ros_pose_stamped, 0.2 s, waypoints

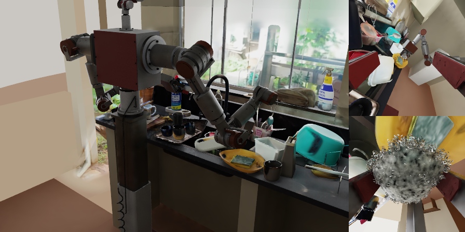R 373 -447 129, -8 25 -96, -83 -56 -8, 67. L 429 -36 337, 7 -98 -17, -72 -17 67, 84. Base. Camera -1132 -1168 867, 74 58 -34, 61 -79 0
right_pose: {position: {x: 0.3727, y: -0.4465, z: 0.1286}, orientation: {x: -0.877, y: 0.461, z: 0.094, w: 0.094}}
right_gripper: {position: 0.0671}
left_pose: {position: {x: 0.4292, y: -0.0362, z: 0.3374}, orientation: {x: 0.711, y: -0.279, z: 0.278, w: 0.582}}
left_gripper: {position: 0.0838}
base: {forward: 0.0000, left: 0.0000, turn_left: 0.000}

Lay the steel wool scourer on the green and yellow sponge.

right_pose: {position: {x: 0.3576, y: -0.4824, z: 0.1234}, orientation: {x: -0.889, y: 0.452, z: 0.065, w: 0.034}}
right_gripper: {position: 0.0564}
left_pose: {position: {x: 0.4296, y: -0.0363, z: 0.3377}, orientation: {x: 0.710, y: -0.279, z: 0.277, w: 0.585}}
left_gripper: {position: 0.0837}
base: {forward: 0.0000, left: 0.0000, turn_left: -0.002}
